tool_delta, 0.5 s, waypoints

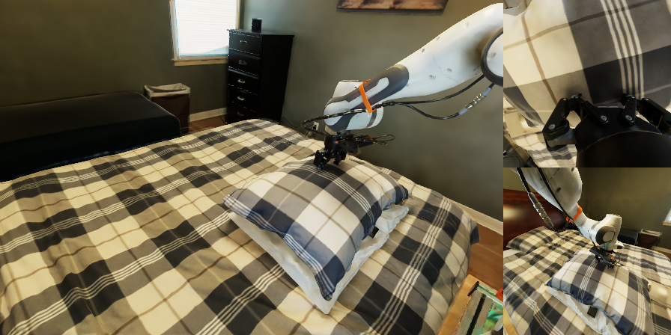R 331 497 805, 1 100 -3, -87 -1 -50, 81. Camera 758, 4 53 85, 100 -7 0

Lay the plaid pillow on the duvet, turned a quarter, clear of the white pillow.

R500500501501497500455
